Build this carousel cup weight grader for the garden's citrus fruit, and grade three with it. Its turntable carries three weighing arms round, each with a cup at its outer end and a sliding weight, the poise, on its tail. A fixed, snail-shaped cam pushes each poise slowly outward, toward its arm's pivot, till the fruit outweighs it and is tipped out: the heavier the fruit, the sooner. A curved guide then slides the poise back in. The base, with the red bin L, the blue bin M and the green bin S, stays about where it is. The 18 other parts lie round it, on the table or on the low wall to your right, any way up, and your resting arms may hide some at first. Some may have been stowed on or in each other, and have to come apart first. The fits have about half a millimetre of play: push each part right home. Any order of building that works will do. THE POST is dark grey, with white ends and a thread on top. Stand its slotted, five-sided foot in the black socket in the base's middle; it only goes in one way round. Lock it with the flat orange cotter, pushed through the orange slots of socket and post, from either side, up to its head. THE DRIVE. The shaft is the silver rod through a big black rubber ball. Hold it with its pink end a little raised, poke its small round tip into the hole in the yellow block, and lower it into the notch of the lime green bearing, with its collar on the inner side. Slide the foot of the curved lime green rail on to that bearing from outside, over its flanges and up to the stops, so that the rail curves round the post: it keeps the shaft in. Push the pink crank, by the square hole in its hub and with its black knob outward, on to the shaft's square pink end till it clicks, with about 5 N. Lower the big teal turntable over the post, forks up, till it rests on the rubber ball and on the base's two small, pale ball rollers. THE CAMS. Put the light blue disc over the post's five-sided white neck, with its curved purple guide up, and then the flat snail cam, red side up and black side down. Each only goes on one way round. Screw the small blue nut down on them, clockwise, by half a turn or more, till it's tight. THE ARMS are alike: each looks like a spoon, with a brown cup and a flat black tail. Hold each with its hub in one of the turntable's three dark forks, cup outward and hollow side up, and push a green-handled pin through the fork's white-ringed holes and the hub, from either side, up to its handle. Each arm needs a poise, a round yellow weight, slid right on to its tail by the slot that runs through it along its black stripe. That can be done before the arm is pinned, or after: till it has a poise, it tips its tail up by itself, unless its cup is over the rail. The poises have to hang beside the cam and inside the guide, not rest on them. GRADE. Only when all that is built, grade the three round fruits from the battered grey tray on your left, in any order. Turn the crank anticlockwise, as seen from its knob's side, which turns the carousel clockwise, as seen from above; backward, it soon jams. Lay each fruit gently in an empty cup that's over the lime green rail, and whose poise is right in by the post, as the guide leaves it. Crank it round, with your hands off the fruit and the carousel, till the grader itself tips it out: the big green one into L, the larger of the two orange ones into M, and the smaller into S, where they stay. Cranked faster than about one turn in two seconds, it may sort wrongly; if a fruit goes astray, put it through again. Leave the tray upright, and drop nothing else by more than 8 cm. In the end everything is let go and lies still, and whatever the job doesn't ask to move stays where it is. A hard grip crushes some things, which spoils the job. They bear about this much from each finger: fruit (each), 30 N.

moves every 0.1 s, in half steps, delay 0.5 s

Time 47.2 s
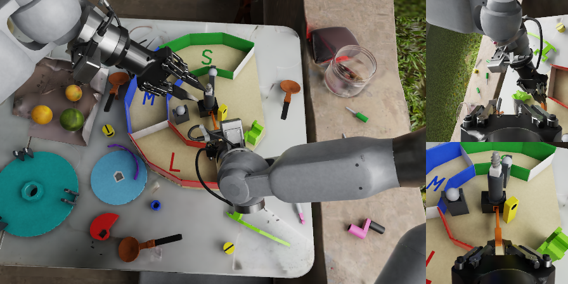C569 R502720338486579560597500523012e588610287 L494659334574567489433569472028e376618277

R498508508
R497506512
R497502518
R497502516
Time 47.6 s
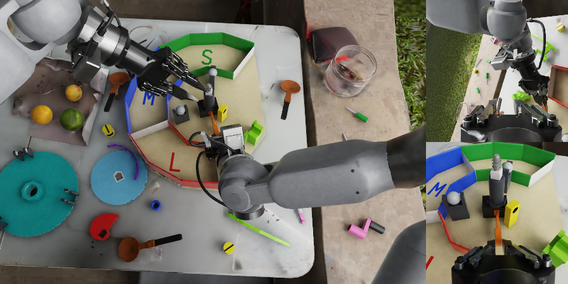C569 R501720341483573566597501523012e586612289 L494659334574567489433569472028e376618277

R497502510
R498502508
R497502510
R497502512
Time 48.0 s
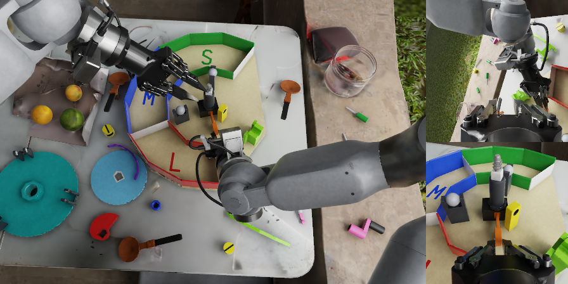C569 R500721343483571569597500523012e585614290 L494659334574567489433569472028e376618277

R497502510
R497502510
R498502508
R500504508
